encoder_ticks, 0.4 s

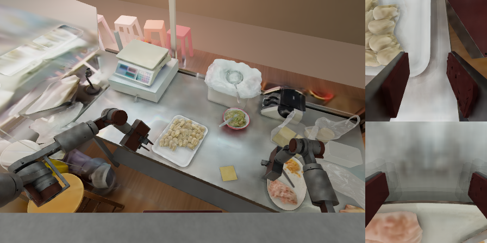R joints 110 -73 -89 -64 16 86 -70, 403 -457 31, 0 1 -100, 88 -47 0, 71. L joints -118 -82 140 -61 -53 63 93, 525 188 95, -4 -46 -89, -85 48 -21, 33. Torso joints 252. Base. Camera 62 1 960, 59 0 -81, 0 -100 0
3305,1217,1036,1317,2232,3026,1252,71,701,1118,3641,1353,1443,2764,3110,33,252,0,0,2048

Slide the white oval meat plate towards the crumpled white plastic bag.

3289,1238,1048,1308,2249,3025,1236,70,701,1118,3641,1353,1443,2764,3110,34,252,0,0,2048
